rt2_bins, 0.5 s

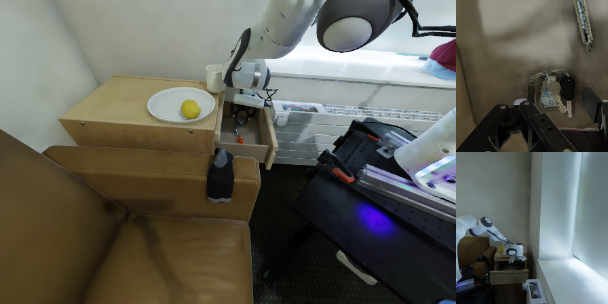R 642 -17 -117, 6 6 -100, 76 64 8, 57. Camera 155 574 423, 48 -50 -72, -68 -73 6

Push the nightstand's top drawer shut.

0 122 122 187 128 128 128 92
